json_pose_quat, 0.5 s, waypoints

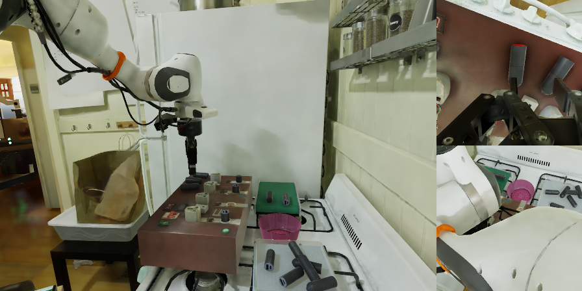R 511 250 182, 1 7 -100, 25 97 7, 44. Camera 278 -530 420, 38 90 -20, 92 -39 -4
{"arm": {"position": [0.511, 0.250, 0.182], "rotation": [0.001, 0.127, 0.991, 0.034], "gripper": 0.044}}

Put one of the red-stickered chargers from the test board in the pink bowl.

{"arm": {"position": [0.498, 0.235, 0.182], "rotation": [-0.002, 0.166, 0.986, 0.000]}}
